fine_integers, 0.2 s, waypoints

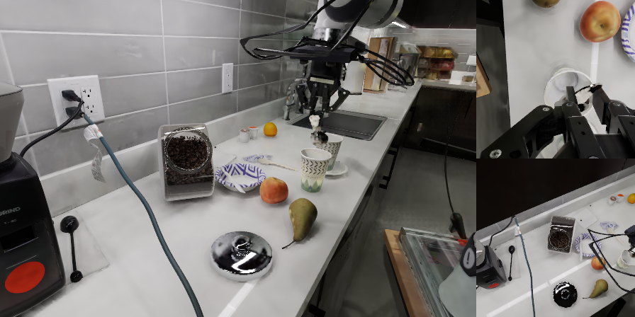R 351 -252 218, 3 8 -100, 95 -30 1, 24. Camera 363 493 413, 23 -89 -40, -96 -27 3
35076,-25193,21843,-24929,-18318,-1184,2400

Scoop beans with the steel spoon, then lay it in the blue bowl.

34781,-26914,19140,-23837,-17499,-3448,32
